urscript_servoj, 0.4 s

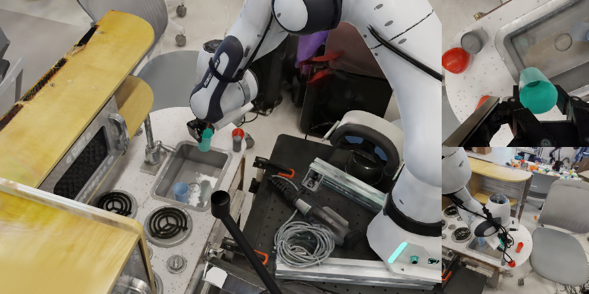R joints -20 49 -3 -112 6 168 -3, 571 -243 81, 12 -4 -99, 41 91 1, 49. Camera 174 659 1043, 25 -65 -72, -93 -36 0
servoj([-0.3524, 0.8532, -0.0443, -1.9504, 0.1062, 2.9395, -0.0515])
rq_move(112)

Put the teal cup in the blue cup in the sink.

servoj([0.1317, 0.8331, -0.2333, -2.1297, 0.2711, 3.1441, 0.3893])
rq_move(229)
